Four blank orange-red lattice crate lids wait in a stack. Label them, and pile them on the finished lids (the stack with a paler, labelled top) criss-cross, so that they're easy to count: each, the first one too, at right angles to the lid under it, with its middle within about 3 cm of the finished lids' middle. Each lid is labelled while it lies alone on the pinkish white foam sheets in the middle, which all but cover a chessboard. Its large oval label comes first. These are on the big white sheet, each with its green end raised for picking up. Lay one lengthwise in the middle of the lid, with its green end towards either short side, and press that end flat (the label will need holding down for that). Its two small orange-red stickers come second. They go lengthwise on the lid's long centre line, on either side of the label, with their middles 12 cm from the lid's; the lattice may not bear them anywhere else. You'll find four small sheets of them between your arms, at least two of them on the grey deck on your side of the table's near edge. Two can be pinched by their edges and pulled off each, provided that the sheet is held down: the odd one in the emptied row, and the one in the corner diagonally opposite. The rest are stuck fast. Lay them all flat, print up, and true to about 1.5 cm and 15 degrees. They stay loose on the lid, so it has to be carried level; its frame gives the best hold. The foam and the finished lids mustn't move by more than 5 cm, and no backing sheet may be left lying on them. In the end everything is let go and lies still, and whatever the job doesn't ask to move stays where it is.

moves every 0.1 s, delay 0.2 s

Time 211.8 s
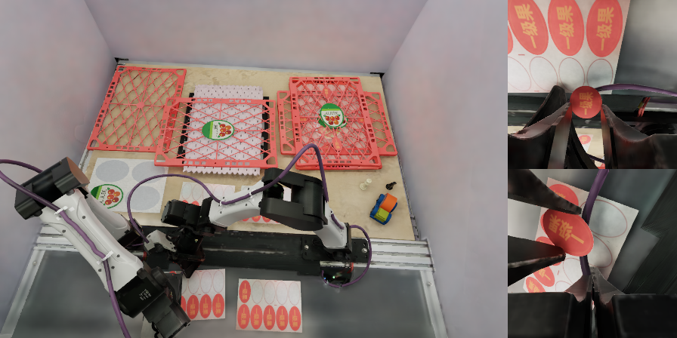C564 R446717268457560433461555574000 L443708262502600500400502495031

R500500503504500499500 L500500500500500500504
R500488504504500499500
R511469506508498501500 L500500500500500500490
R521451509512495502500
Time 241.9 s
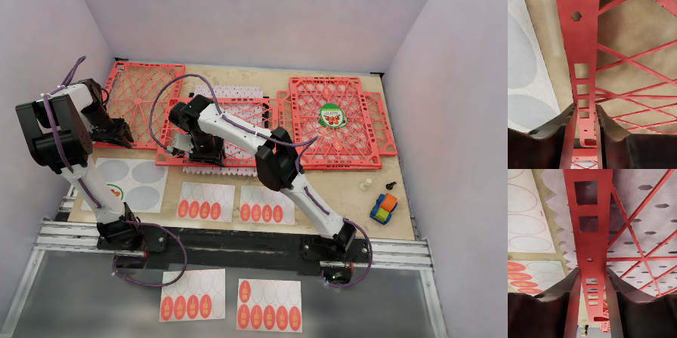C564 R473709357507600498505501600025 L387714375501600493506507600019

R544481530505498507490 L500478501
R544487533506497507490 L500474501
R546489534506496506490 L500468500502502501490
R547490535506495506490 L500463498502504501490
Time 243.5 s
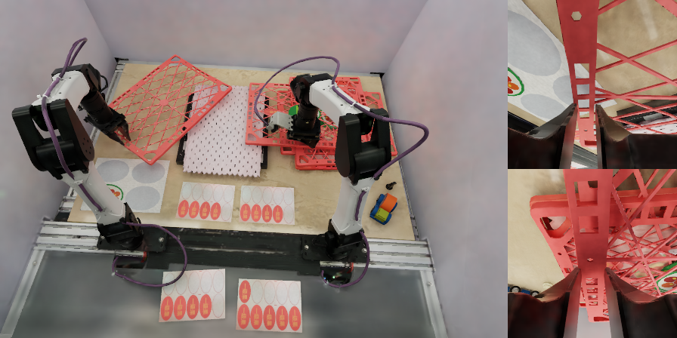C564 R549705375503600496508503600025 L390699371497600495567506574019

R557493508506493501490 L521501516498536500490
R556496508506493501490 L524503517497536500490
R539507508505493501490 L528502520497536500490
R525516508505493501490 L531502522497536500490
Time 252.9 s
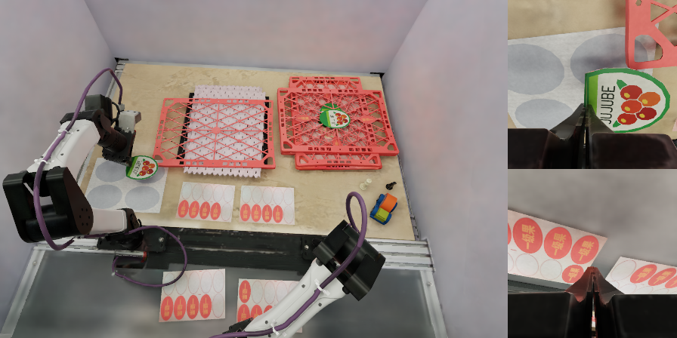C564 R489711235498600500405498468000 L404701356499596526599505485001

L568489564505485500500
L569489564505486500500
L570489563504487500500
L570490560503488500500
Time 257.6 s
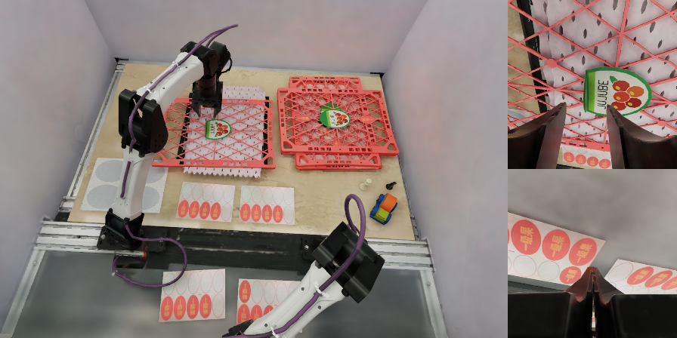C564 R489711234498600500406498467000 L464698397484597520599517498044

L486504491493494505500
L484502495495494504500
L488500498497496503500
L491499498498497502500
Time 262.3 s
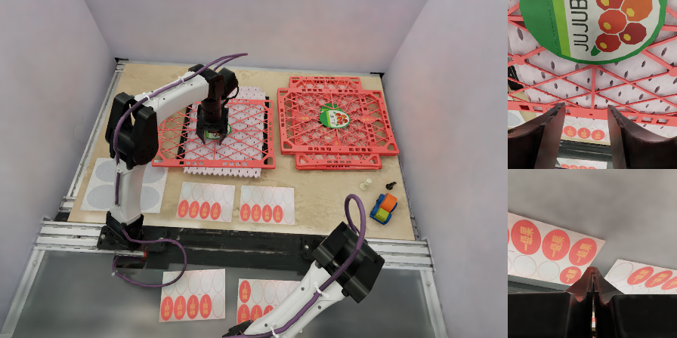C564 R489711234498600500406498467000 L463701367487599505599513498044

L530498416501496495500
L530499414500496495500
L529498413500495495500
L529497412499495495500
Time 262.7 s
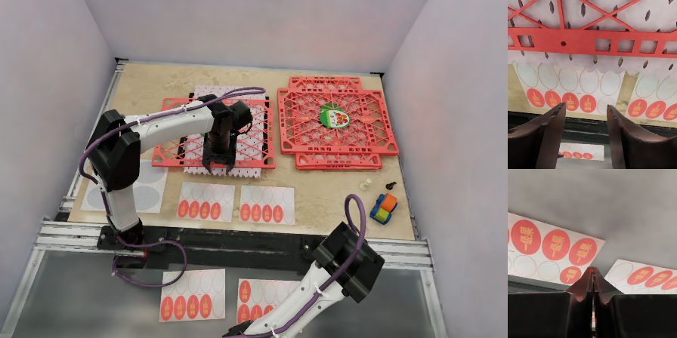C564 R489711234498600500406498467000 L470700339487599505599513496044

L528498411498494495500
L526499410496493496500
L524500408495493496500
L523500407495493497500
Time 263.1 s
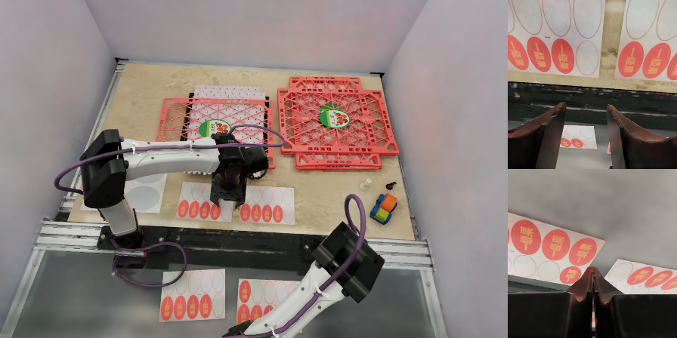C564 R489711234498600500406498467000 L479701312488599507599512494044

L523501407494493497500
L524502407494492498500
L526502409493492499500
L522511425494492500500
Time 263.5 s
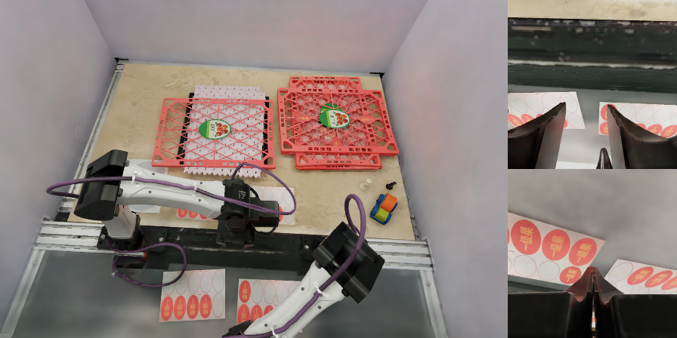C564 R489711234498600500406498467000 L485701283491599505599510493044

L515519441494493501500
L506521467495494501500
L504517484496495500500
L503508491496497499500
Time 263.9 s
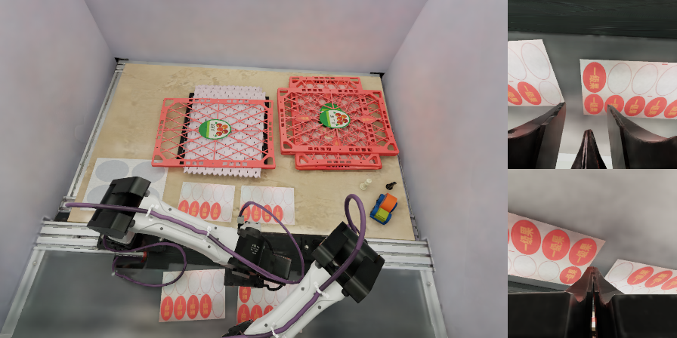C564 R489711234498600500406498467000 L489707263489599503599511496044

L499505493496498500500
L495505494497499501500
L493505494497500502500
L493505494497500502500
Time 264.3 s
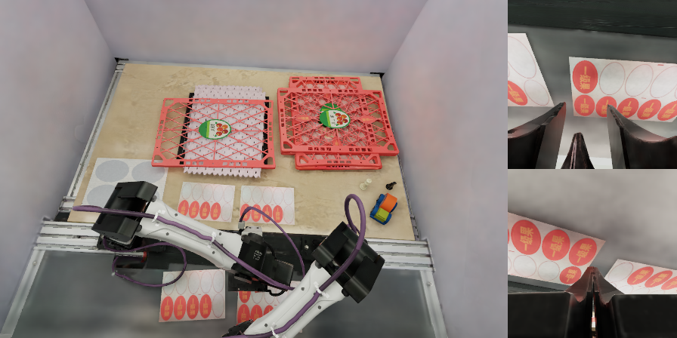C564 R489711234498600500406498467000 L492707262493600501600507499044

L492505494497501502500
L493504495498501502500
L496502497
L499499498
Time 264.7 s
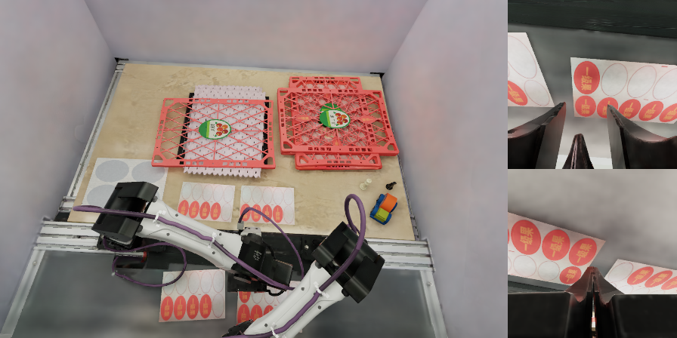C564 R489711234498600500406498467000 L490709262491600500600509500044

hold
hold
hold
hold
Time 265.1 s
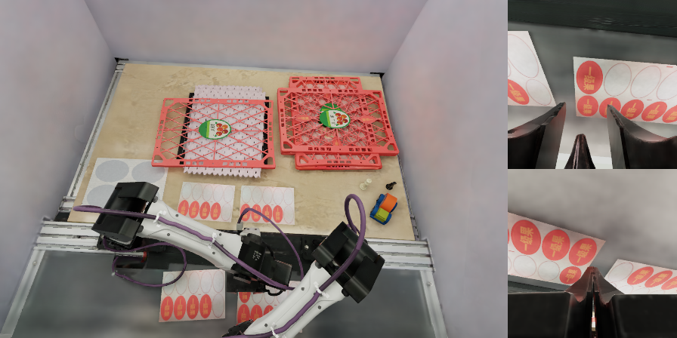C564 R489711234498600500406498467000 L490709261490600499600510500044

R500504506 L503512499500501498500
R501507513 L506524498499501497500
R503516514 L505528498
R503523515 L505526498500501499500
R502526508 L502522500
R500526503 L500519501500501500500
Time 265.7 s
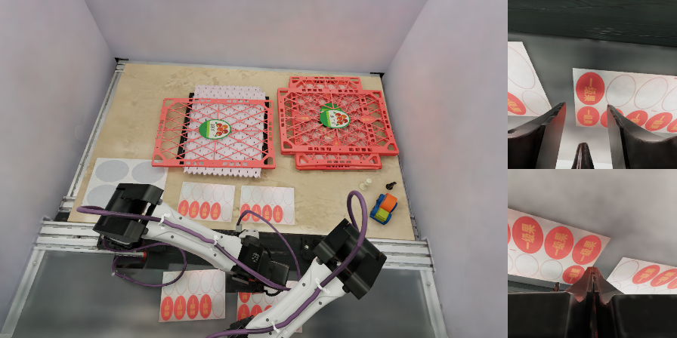C564 R490713237498600501405498469000 L490715261491600499600509499044

R500523501 L497517502
R502524502 L499514502
R504525503501497498500 L498513502
R506526504502497497500 L498513502
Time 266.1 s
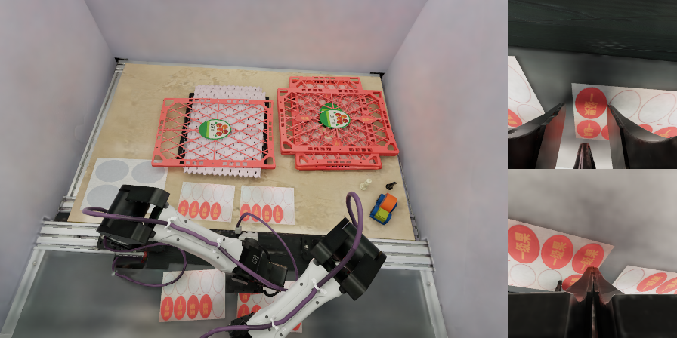C564 R490717237496600499405496469000 L489718261491600499600509499044

R506523504502497497500 L498513502501501502494
R506520504502497497500 L498513502501501502494
R506518504503497497500 L498512502501501502492
R506516504503497496500 L496512502500501503495
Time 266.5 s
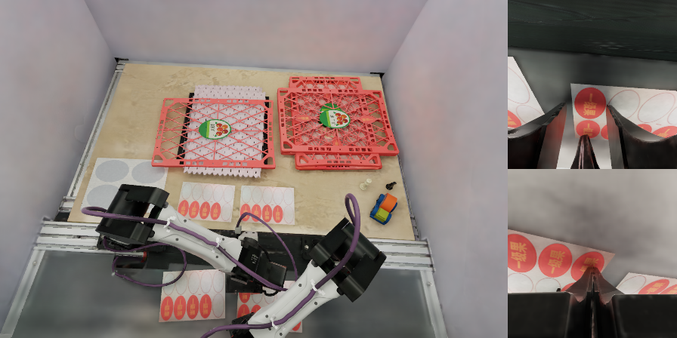C564 R490719237495600498405494469000 L490718261493600499600507500038

R505516504503498496500 L495512502501501503494
R505516505503498496500 L494512502501501504500
R505514505503498497500 L493512502501501504495
R506512504502498497500 L493512502501501504500
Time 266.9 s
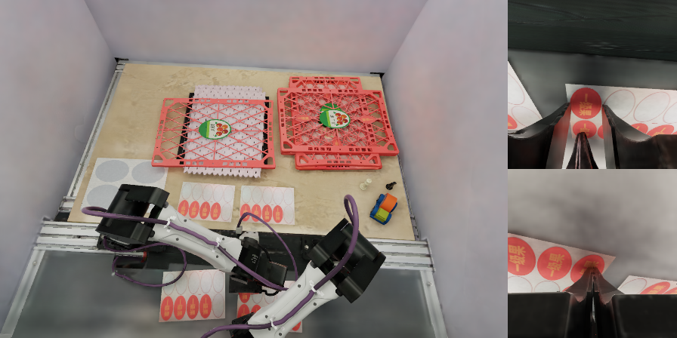C564 R490720237495600499405495468000 L491719261494600498600506500033

R505512504502498497500 L493512502501501504494
R505512504502498497500 L493512502501501504505
R505512504502498497500 L493512502501501504500
R506512504502498497500 L493512502501501504500
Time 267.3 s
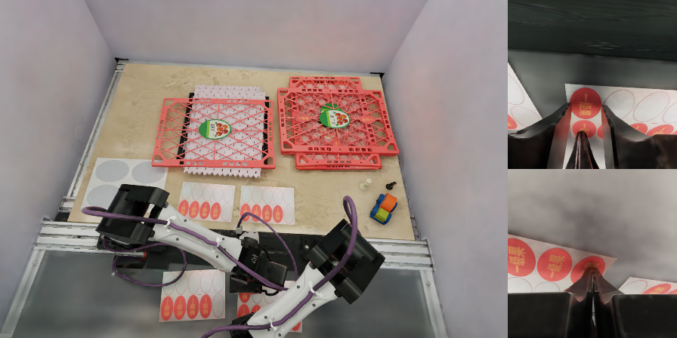C564 R490720237495600499405495468000 L491719261494600498600506500032

R505512504502498497500 L493512502501501504500
R506512504502498497500 L493512502501501504500
R505511504502498497500 L493512502501501504500
R505511504502498497500 L493512502501501504500
R505512504502499497500 L493512502501501504500
R505511504502499497500 L493512502501501504500
R506512504502499497500 L493512502501501504500
R505512504502499497500 L493512502501501504500
R506512504502499497500 L493512502501501504500
R505512504502499497500 L493512502501501504500
R505511504502499497500 L493512502501501504500
R505512504502499497500 L496506501501501504500
R505512504502499497500 L498500499501501504500
R506512504502499497500 L499494499501501504500
R506512504502499497500 L500489499501501503500
R506512504502499497500 L500483499
R505512504502499497500 L500476499
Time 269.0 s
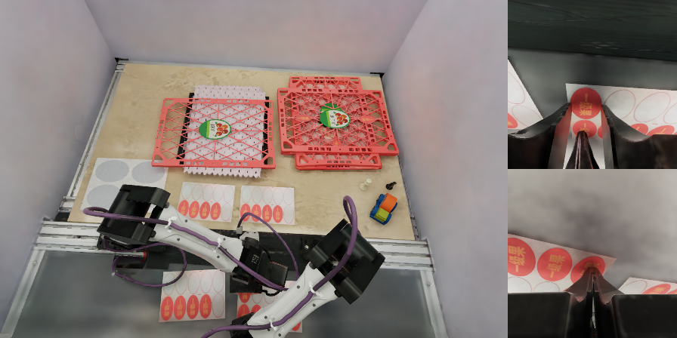C564 R490720237495600499405495468000 L491718261492600499600508500032

R505503504502499497500 L500468500
R505495504502499497500 L500461500
R512477504502501497500 L490461522500509500500
R518458503502503497500 L481462543499516498500
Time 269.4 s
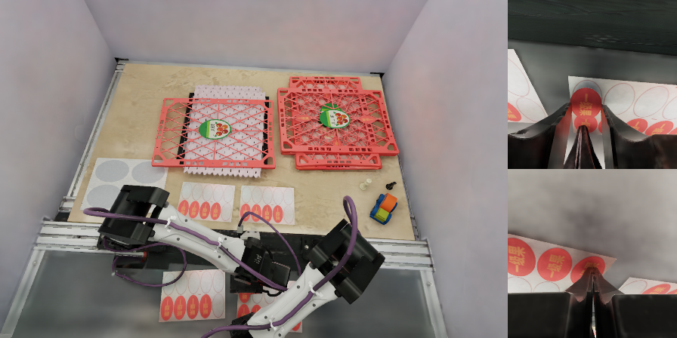C564 R490720237495600499406495468000 L490715261489599500599511500032

R543453504501513497540 L470466566499524498490
R562451500498522499540 L462472582500529498490
R581459501498530500536 L458478583500534499490
R592472507499535497506 L456482581501538499504
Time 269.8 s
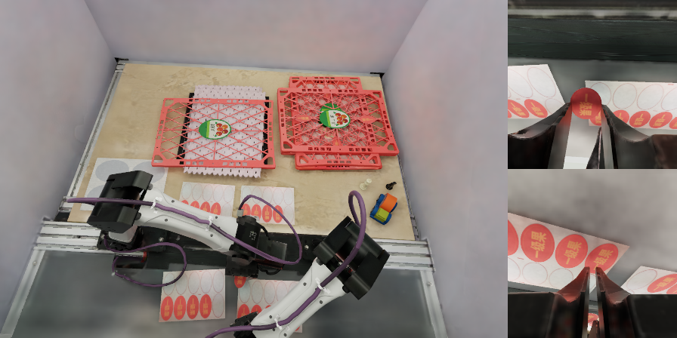C564 R500710237496600499403496475039 L484707281490600499598509484031

R577493509501533495500 L457483580501540498500
R559506509501530496500 L456483581501541498490
R534512505500523497500 L456483582501542498490
R519512502499516498500 L456485582502543498504
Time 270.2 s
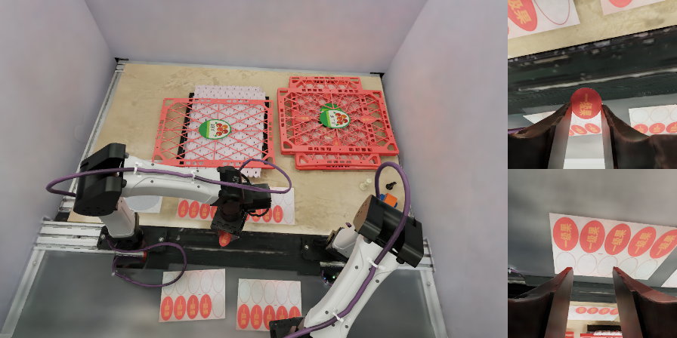C564 R521708238498600501400498495043 L474704303491600499592508461031

R507504495496510500500 L455486582502543499500
R503499492495506501500 L457486582503543498500
R503497494496504500500 L460486585503543498490
R504497495497504500500 L462488587503543498490
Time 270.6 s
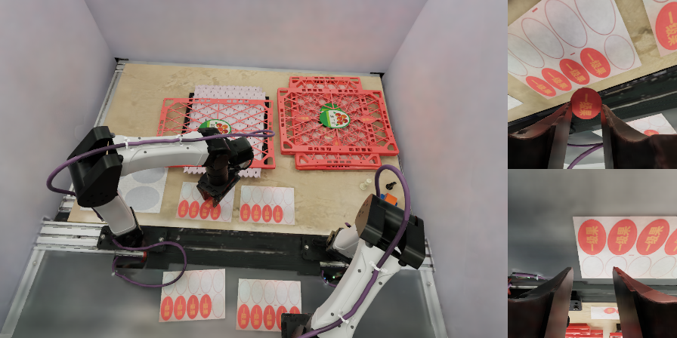C564 R524712240499600503400499506043 L462703329492600500575506435031

R504496496497503499500 L462493588503543499504
R505497497497503499500 L460494587503543500500
R504496497497502499500 L460494587503542500490
R503497497 L461493587503542500490
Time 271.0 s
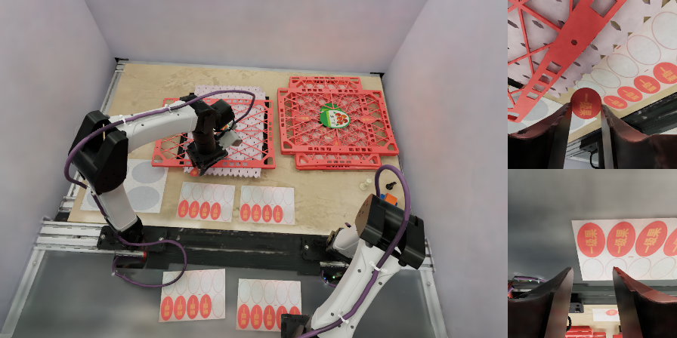C564 R524711239499600502400499508043 L450703358496600502547504412031

R502497498 L461494586503541500504
R501499499 L460494583502540500500
L470504561501533500500
L479513540501525501490
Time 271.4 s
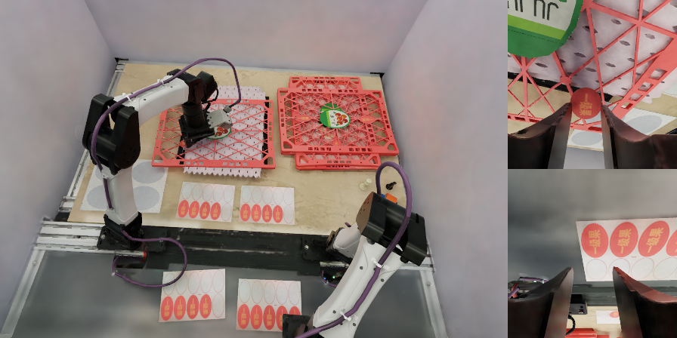C564 R525711239500600500400500510043 L440704385498600505518506402031

L491514517500517501490
L499511511502512500504
L500505508502507500500
L499502506502504500490
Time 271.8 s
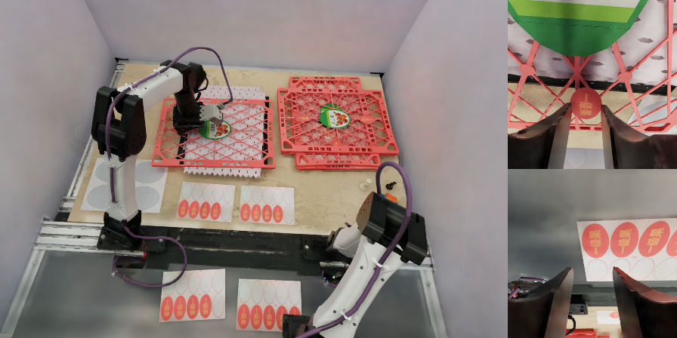C564 R525711239500600500400500510043 L436709390498600504504504400031

L500499506502503500490
L500498505501502500504
L499498504
L499498503501502500490
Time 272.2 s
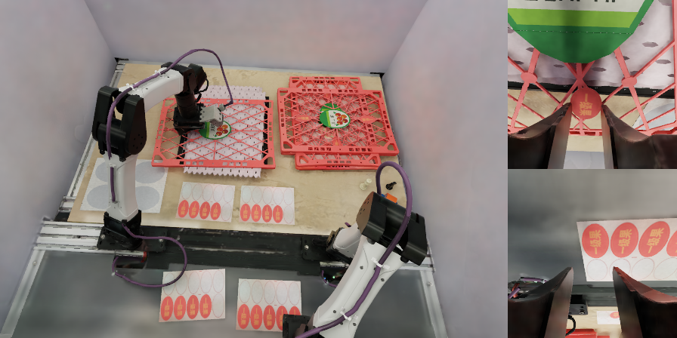C564 R525711239500600500400500510043 L436710391499600504501504400031

L499497504
L500497504502501500504
L500497503
L500497503
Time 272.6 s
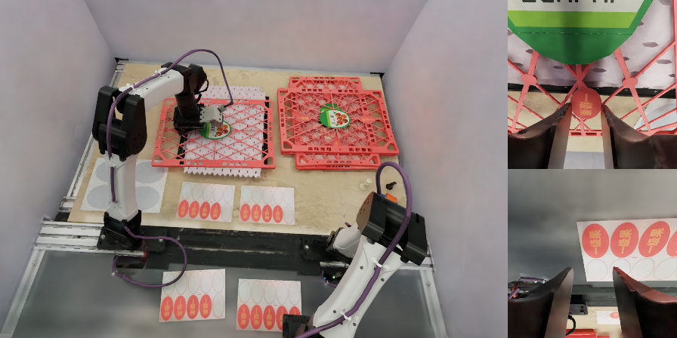C564 R525711239500600500400500510043 L436710391499600504500504400031

L500497502501500500490
L500497502
L501497502501500500504
L501497502
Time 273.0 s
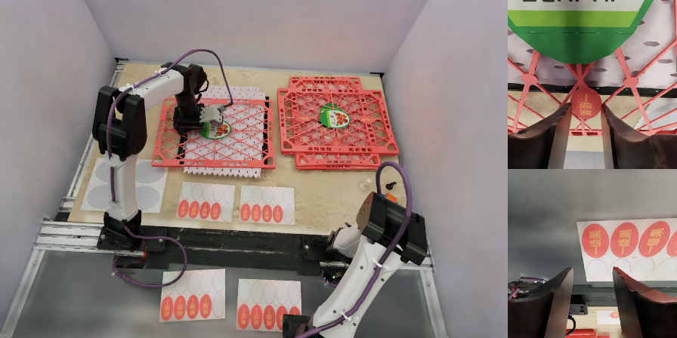C564 R525711239500600500400500510043 L436710391499600504499504400031

L501498505
L500499507501501499490
L500501506
L500505502499501500504
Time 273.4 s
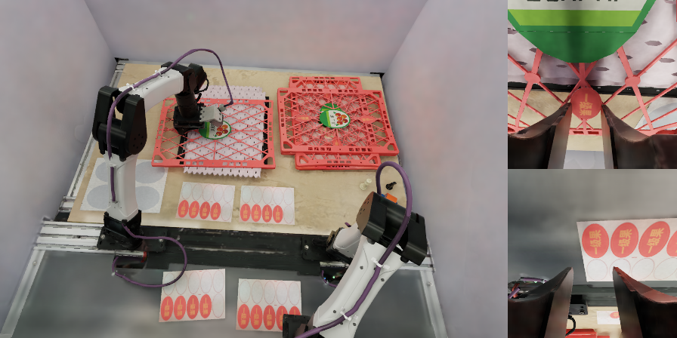C564 R525711239500600500400500510043 L436709393499600506499506400031

L500508500
L500509499
L500508499499500500514
L500506500499500500509
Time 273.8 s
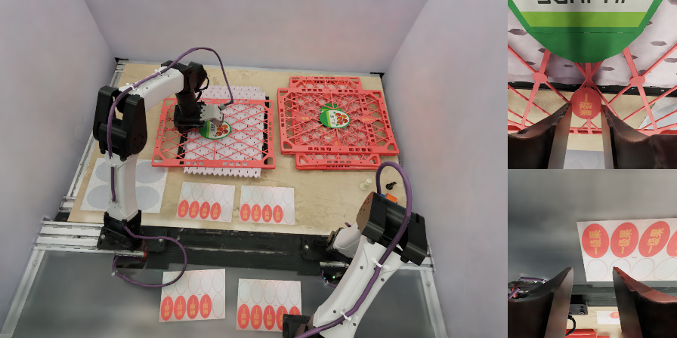C564 R525711239500600500400500510043 L436709393499600506498506400032

L499506499499500500507
L499505498
L499496498
L499486497
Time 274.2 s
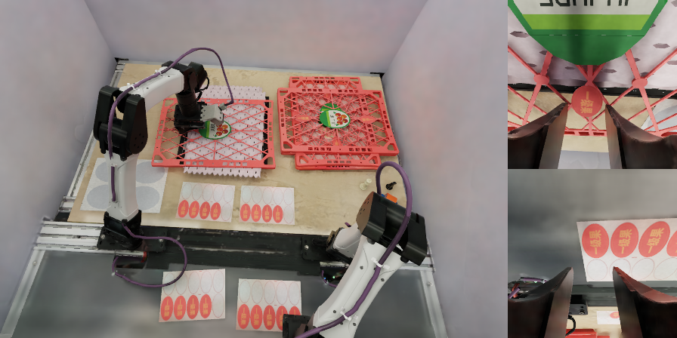C564 R525711239500600500400500510043 L436709393499600507498507400041

L510474483498494498500
L521465469498487497500
L536470445497477494460
L550473428498469492460
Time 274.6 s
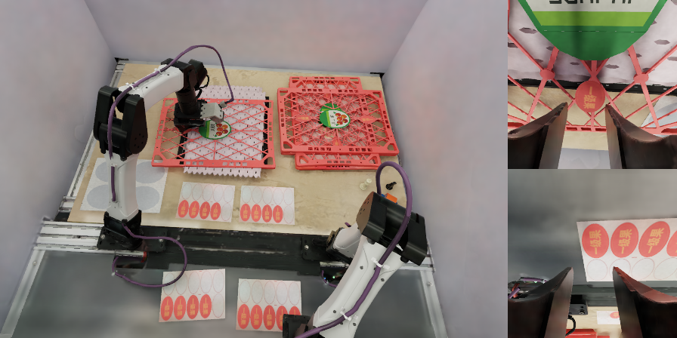C564 R525711239500600500400500510043 L439706391499600506503506400033

L556480416497463490475
L557487417496459489500
L557493421496456488500
L557495423495455488500
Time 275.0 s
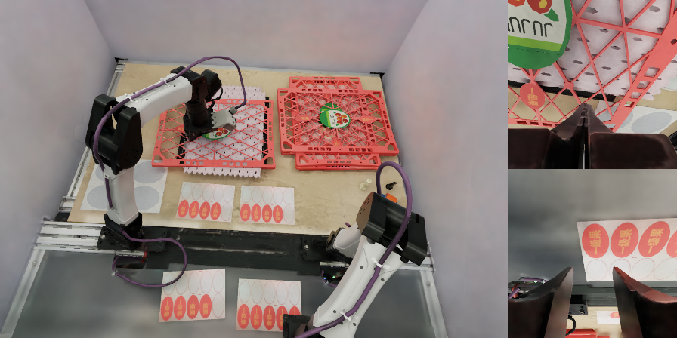C564 R525711239500600500400500510043 L451701370501600504524503403000

L559494424495457488500
L560493425495459488500
L561493425495462489500
L560494424495464489500
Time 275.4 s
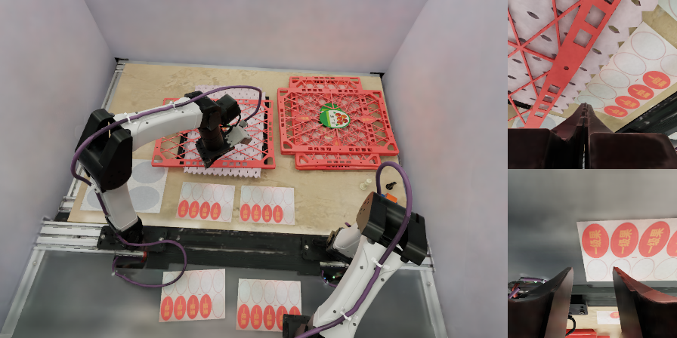C564 R525711239500600500400500510043 L466701345506600502554498416000

L559495425495467490500
L558496425495469491500
L558496428495472492500
L558497429496474493500
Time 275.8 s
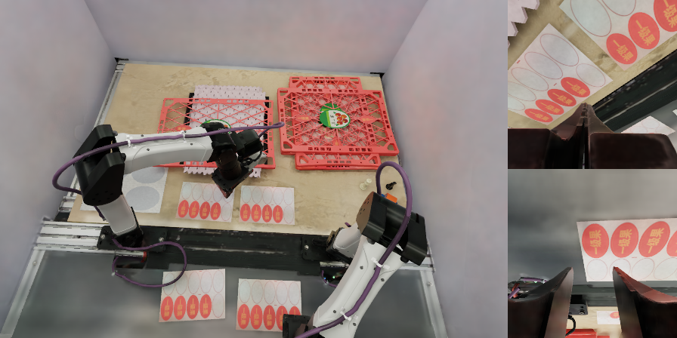C564 R525711239500600500400500510043 L484701317512599500573491432000

L559499431497478494500
L563500433498480495500
L564500433499481495500
L564499433499482495500
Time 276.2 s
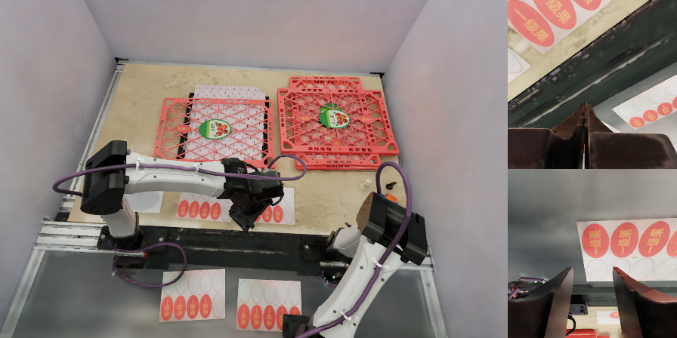C564 R525711239500600500400500510043 L497701295515599499579487440000

L562498432498482495500
L560498431498482497500
L545508445498482499500
L532518458498484501500
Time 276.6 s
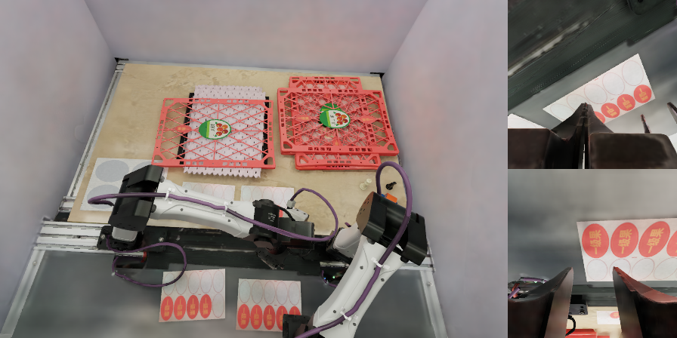C564 R525711239500600500400500510043 L518702267520598498584481449000

L513521482499486502500
L507518497500489501500
L506507504501492499500
L505502504501494498500
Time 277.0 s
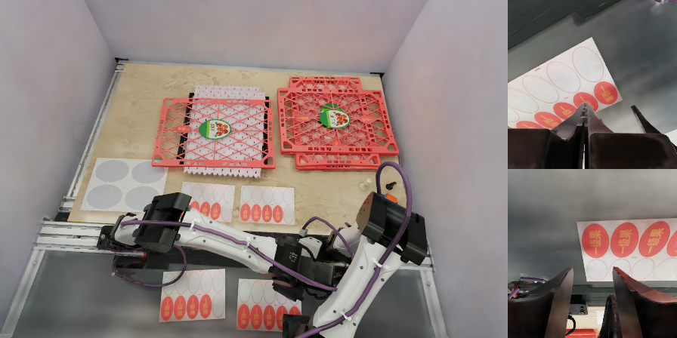C564 R525711239500600500400500510043 L522708258517598498588484455000

L503502504501495499500
L502502504501496499500
L502502504501496499500
L502502504501496499500
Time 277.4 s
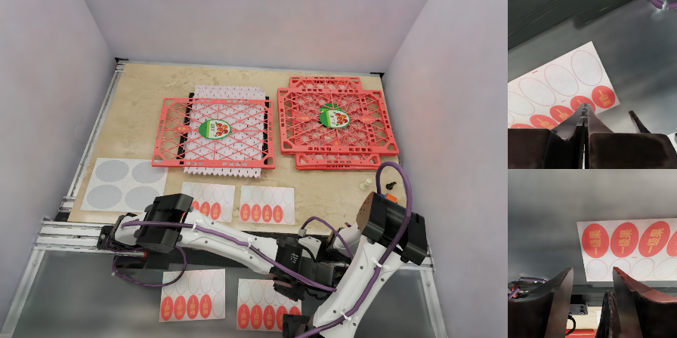C564 R525711239500600500400500510043 L523708258518598498589483457000

L501502504501496499500
L500502503
L500500502
L501498501
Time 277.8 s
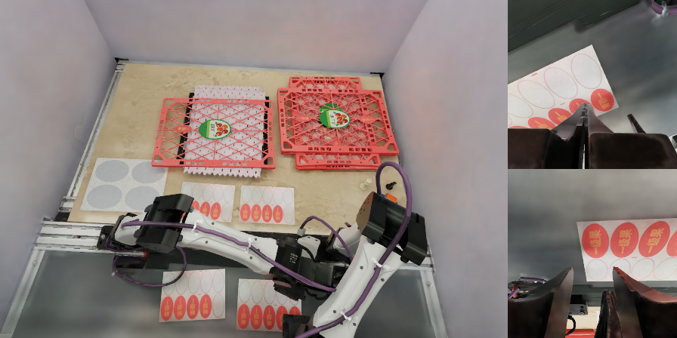C564 R525711239500600500400500510043 L523709259519598500590483459000

L501497500
L500497500
L500497500
L500497500
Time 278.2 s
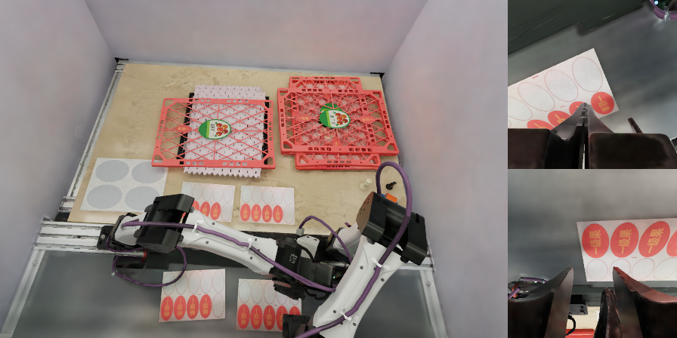C564 R525711239500600500400500510043 L523710259519598500590483460000

L500497500
L500497500
L500497500
R497513497499500501500 L506500499
R494526494497500502500 L512504498
R495530496498500501500 L514513498
R496529498 L514523498
R498522499501500500500 L508532499
R500519501 L506534499
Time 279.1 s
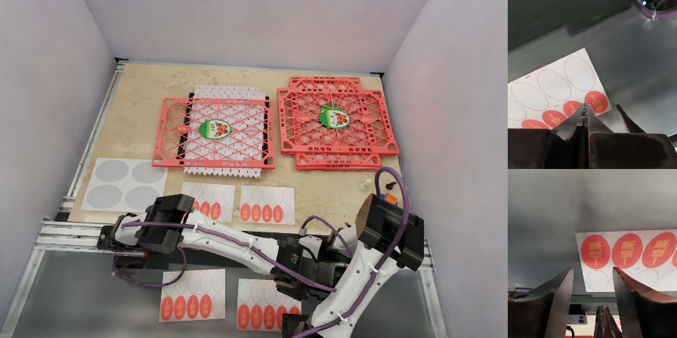C564 R525717239499600499400499509043 L526709258521598500590480460000

R501517502 L503530500
R502516502 L500529501
R501513502501501499495 L498529501
R501513502501501499495 L497529502
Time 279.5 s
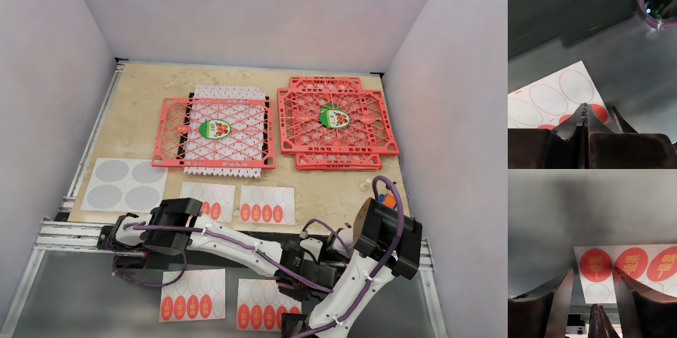C564 R525720239499600499400499509043 L527715258522598500590480461000

R501513502501501499492 L498525501
R503513502501501498495 L499520501
R503513502502501498494 L501516500
R503512502501501498494 L500516500
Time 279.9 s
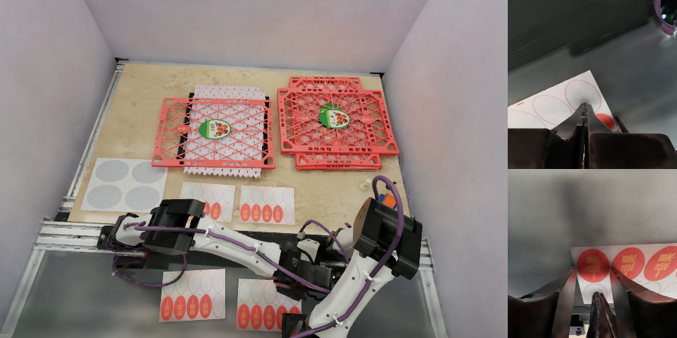C564 R524721239497600499400497509036 L526718259522598500590480461000

R503512502501501498492 L499516501500501503500
R503513502 L498516501500501503500
R503513502502501498493 L498514501500501503500
R503512502502501498494 L498514501501501503500
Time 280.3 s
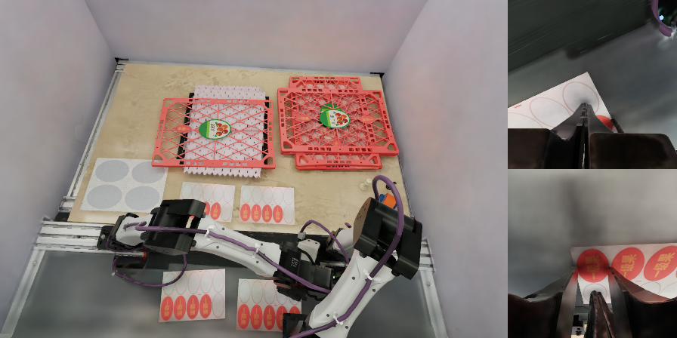C564 R524720239497600499400497509032 L527718258522598499590480461000

R503512502502501498494 L498513501501501503500
R503512502501501498504 L498513500501501503500
R503512502 L498513500
R503512502 L498513501
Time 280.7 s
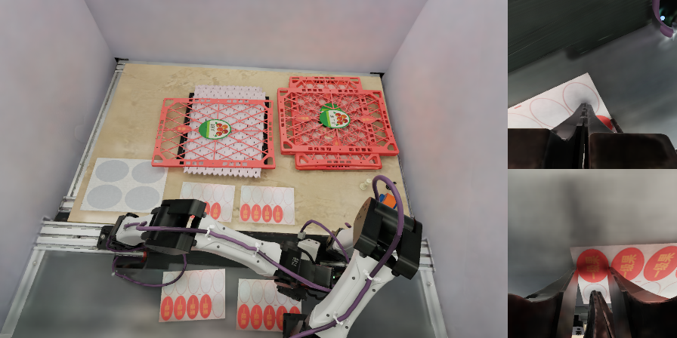C564 R524721239497600499400497509032 L527718258521598499590480461000

R503512502 L498513501
R503512502 L498513501
R503512502 L498513500
R503512502 L498513501
R504512502 L498513501
R504512502 L498513501
R503512502 L498513501
R503512502 L498513501
R503512502 L498513500
R502506501 L498513500
R500500499 L498513501
R500496499 L498513501
R500492499 L498513501
R501487499 L498513501
R500483498 L498513501
R500478497 L498513501
R500475497 L498513501
R500470497500500499490 L498513500
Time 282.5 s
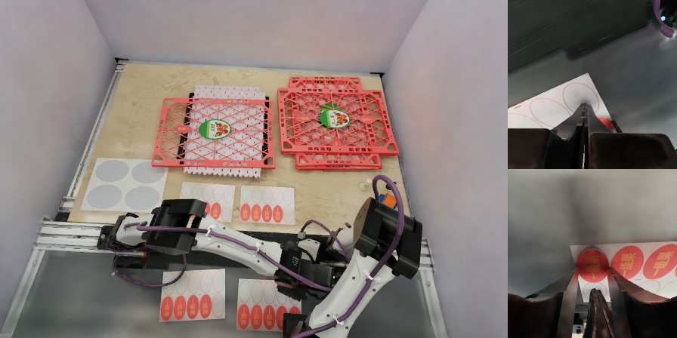C564 R524719239498600500400498509032 L527718258521598498590480461000

R500466498 L498513501
R500470498 L498513500
R500477499 L498513500
R501485500 L498513501
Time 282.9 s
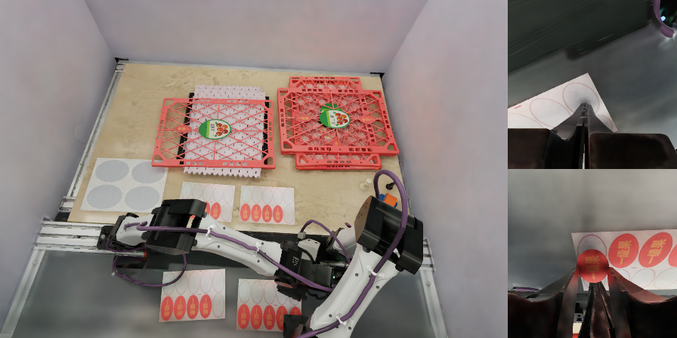C564 R524714239498600500400498509032 L527718258521598498590480461000

R501488499 L498513501
R500488497 L498513500
R499489496 L498513500
R500492497 L498513501
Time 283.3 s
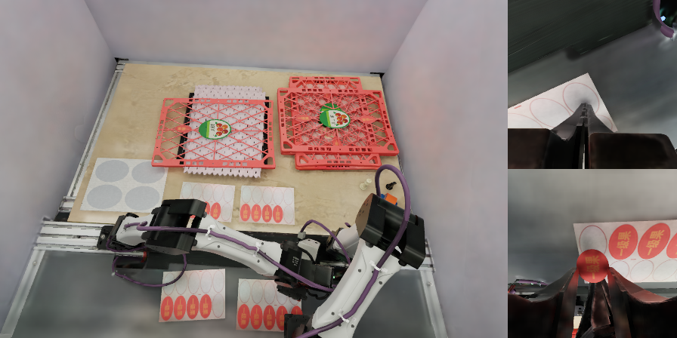C564 R524712239499600502400499509032 L527718258521598498590480461000

R501496499 L498513501
L498513501
L498513501
L498513501
